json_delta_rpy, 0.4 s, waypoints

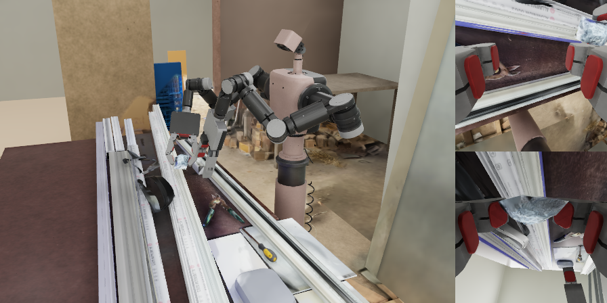R 531 -131 124, 26 50 -83, -94 34 -9, 46. L 479 75 193, 13 -41 -90, -6 -91 40, 106. Camera 946 1678 866, -32 -88 -34, -94 34 0

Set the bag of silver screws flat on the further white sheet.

{"right": {"position": {"x": -32.7, "y": 136.4, "z": -9.8}, "rotation": {"roll": -1.2, "pitch": -2.2, "yaw": 14.2}, "grip": 0.43}, "left": {"position": {"x": 0.2, "y": 2.6, "z": -1.0}, "rotation": {"roll": 0.1, "pitch": 0.1, "yaw": 0.1}}}
